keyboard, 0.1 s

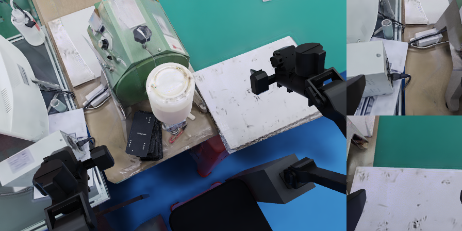R 286 686 378, -32 66 68, 91 1 42, 85. L -268 673 106, -32 64 70, 91 0 41, 86. Camera 955, 0 95 30, 100 0 0

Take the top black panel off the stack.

L> d4 f2 w2 e1
